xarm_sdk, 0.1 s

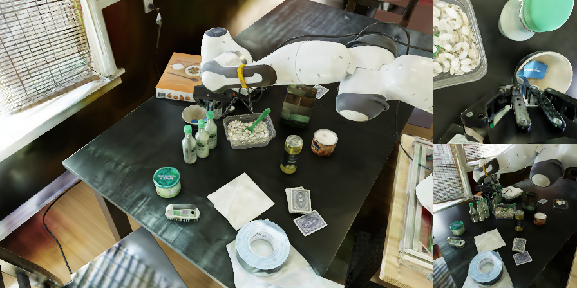R 808 -55 83, 8 0 -100, 92 39 7, 13. Camera 356 819 955, 30 -61 -73, -90 -44 0
arm.set_servo_cartesian([807.6, -54.6, 83.4, 175.9, 1.6, 112.7])
arm.set_gripper_position(127)

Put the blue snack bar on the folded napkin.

arm.set_servo_cartesian([807.8, -54.8, 82.2, 175.7, 2.0, 113.2])
arm.set_gripper_position(5)
